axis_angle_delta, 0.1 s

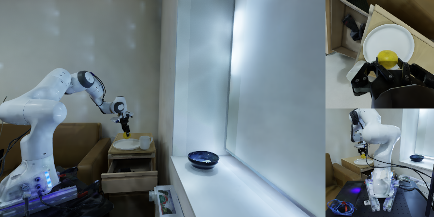R 706 250 303, 13 -6 -99, 37 93 0, 65. Camera -207 -845 719, 79 60 -13, 61 -80 0

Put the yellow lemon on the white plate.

position: 1.7 0.8 -3.8; rotation: 0.44 -0.77 -0.46 3.3; gripper: 2.5
